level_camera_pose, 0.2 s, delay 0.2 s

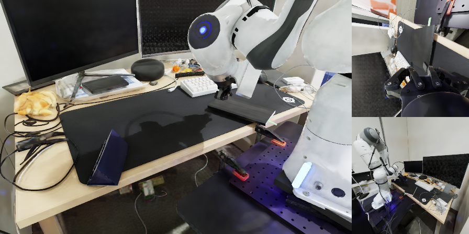R 188 314 702, 39 65 65, -38 76 -54, 40. Camera 443, 1 52 85, 100 -1 0
R547578425539565565462576446040

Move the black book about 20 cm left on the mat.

R549596419546557568469582453040
